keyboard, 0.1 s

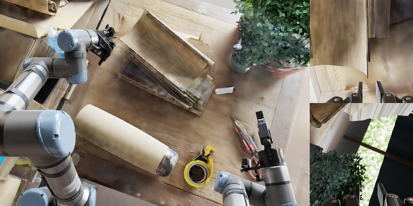R 348 927 186, -14 6 99, -39 -92 0, 30. L -188 1156 580, 37 82 43, -55 57 -61, 23. Camera 1254, 0 97 24, 100 0 0

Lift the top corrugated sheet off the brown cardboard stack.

L> d3 f7 w4
